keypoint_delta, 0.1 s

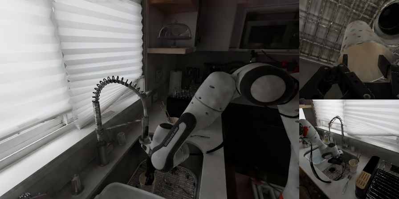R -14 671 562, -27 96 0, -2 0 -100, 51. Camera 558, 0 36 93, 100 0 0

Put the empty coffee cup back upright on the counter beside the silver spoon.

R502507500500501505500501496
